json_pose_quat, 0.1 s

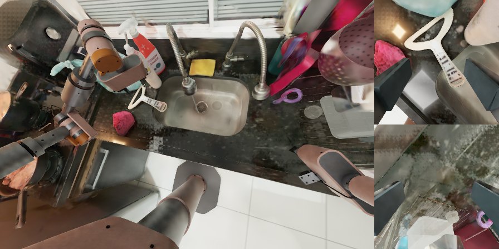R 360 -419 257, 27 -1 -96, 61 77 17, 78. L 527 236 289, 5 27 -96, 69 -70 -16, 63. Camera 303 -149 752, 21 25 -95, 22 -96 -20
{"right": {"position": [0.360, -0.419, 0.257], "rotation": [0.129, 0.336, 0.932, 0.043], "gripper": 0.078}, "left": {"position": [0.527, 0.236, 0.289], "rotation": [0.119, -0.920, -0.368, -0.073], "gripper": 0.063}}

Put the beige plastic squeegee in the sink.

{"right": {"position": [0.359, -0.420, 0.257]}, "left": {"position": [0.524, 0.228, 0.249], "rotation": [0.126, -0.861, -0.480, -0.109], "gripper": 0.061}}
